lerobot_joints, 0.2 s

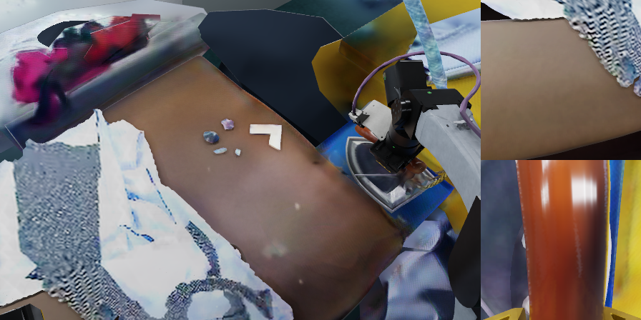R joints -19 115 98 -53 13 -41, 426 -416 120, 24 -33 -91, 29 -87 39, 28. L joints 14 77 98 -84 7 12, 272 277 306, 47 -1 -88, 0 -100 1, 93. Camera 76 50 805, 53 -21 -82, -36 -93 0
{"right_j1.pos": -18.7, "right_j2.pos": 115.1, "right_j3.pos": 97.8, "right_j4.pos": -52.8, "right_j5.pos": 13.5, "right_j6.pos": -40.9, "right_grip.pos": 30, "left_j1.pos": 13.8, "left_j2.pos": 77.0, "left_j3.pos": 98.3, "left_j4.pos": -84.2, "left_j5.pos": 6.9, "left_j6.pos": 12.0, "left_grip.pos": 100}

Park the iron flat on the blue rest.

{"right_j1.pos": -18.3, "right_j2.pos": 116.4, "right_j3.pos": 93.9, "right_j4.pos": -40.9, "right_j5.pos": 12.5, "right_j6.pos": -40.6, "right_grip.pos": 0, "left_j1.pos": 13.8, "left_j2.pos": 77.0, "left_j3.pos": 98.3, "left_j4.pos": -84.2, "left_j5.pos": 6.9, "left_j6.pos": 12.0, "left_grip.pos": 100}
